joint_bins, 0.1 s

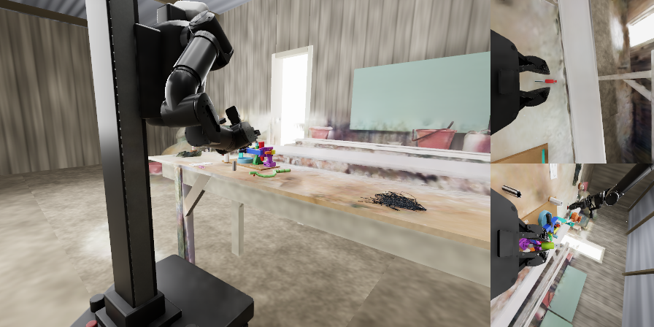R joints 39 -15 6 -125 19 -14 6, 374 -119 178, 92 40 -3, 37 -83 42, 19. L joints 103 139 84 -50 91 38 0, 642 359 23, 49 -9 -87, -20 -98 0, 34. Camera -577 -840 258, 76 62 -18, 63 -77 0

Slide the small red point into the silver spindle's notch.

128 128 128 128 128 128 128 14 129 130 127 132 127 127 126 94
